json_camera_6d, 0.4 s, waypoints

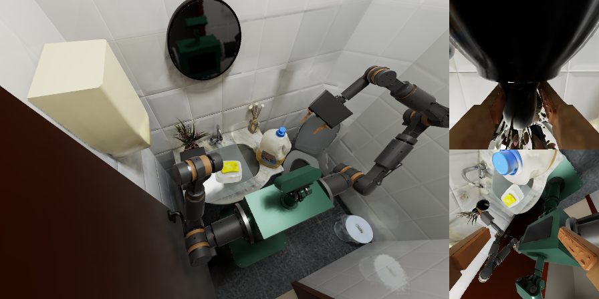R 394 -110 762, -53 60 59, 77 64 4, 72. L -204 -30 985, -30 -71 64, -95 25 -17, 29. Camera 1071, 0 -51 -86
{"right": {"position": [0.394, -0.110, 0.762], "rotation": [0.358, -0.474, 0.805, 0.766, 0.642, 0.037], "gripper": 0.072}, "left": {"position": [-0.204, -0.030, 0.985], "rotation": [0.043, 0.661, 0.749, -0.953, 0.251, -0.166], "gripper": 0.029}}

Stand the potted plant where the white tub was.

{"right": {"position": [0.394, -0.110, 0.762], "rotation": [0.357, -0.474, 0.805, 0.767, 0.641, 0.038], "gripper": 0.072}, "left": {"position": [-0.060, -0.028, 0.920], "rotation": [-0.016, 0.656, 0.755, -0.999, -0.039, 0.012], "gripper": 0.023}}
